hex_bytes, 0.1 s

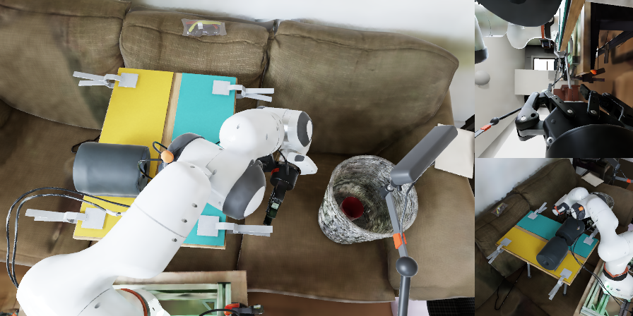R 145 905 242, -36 -2 -93, -2 100 -2, 74. Camera 1413, 6 90 43, 100 -6 0

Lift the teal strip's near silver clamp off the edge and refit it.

7FC7FA85580080080029F
